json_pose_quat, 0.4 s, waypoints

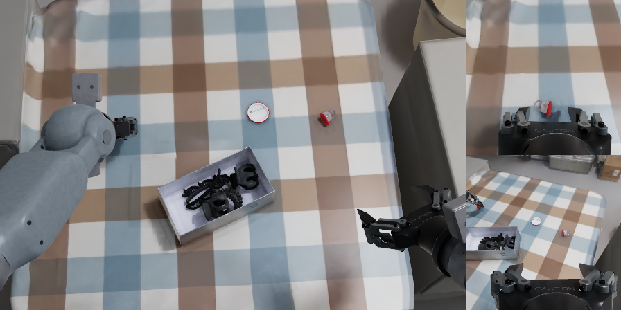R 410 -255 233, 62 26 -74, 38 -93 0, 89. L 647 185 28, 47 -2 -88, -3 -100 1, 61. Camera 110 -14 1171, 38 -2 -93, -5 -100 0
{"right": {"position": [0.410, -0.255, 0.233], "rotation": [0.070, -0.915, -0.179, -0.354], "gripper": 0.089}, "left": {"position": [0.647, 0.185, 0.028], "rotation": [0.006, 0.970, -0.013, 0.241], "gripper": 0.061}}

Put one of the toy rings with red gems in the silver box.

{"right": {"rotation": [0.069, -0.915, -0.179, -0.355], "gripper": 0.090}, "left": {"position": [0.652, 0.190, 0.015], "rotation": [0.004, 0.971, -0.011, 0.240], "gripper": 0.020}}
